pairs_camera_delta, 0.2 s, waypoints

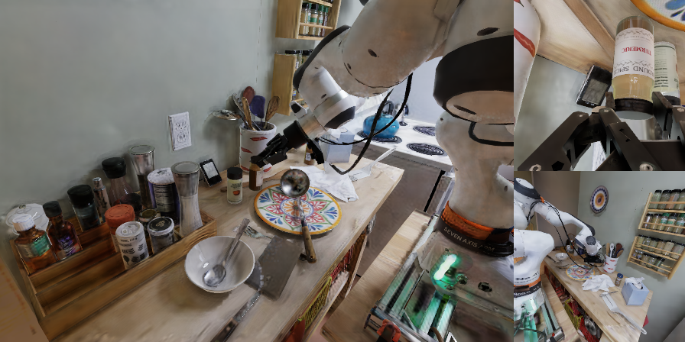R 13 -35 799, -77 53 37, -2 55 -84, 42. Camera 459, 5 -89 -46

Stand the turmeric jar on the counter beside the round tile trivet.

position x=-11 y=-1 z=+8 rotation rx=+0.3 ry=-0.7 rz=+1.7 grip=-40
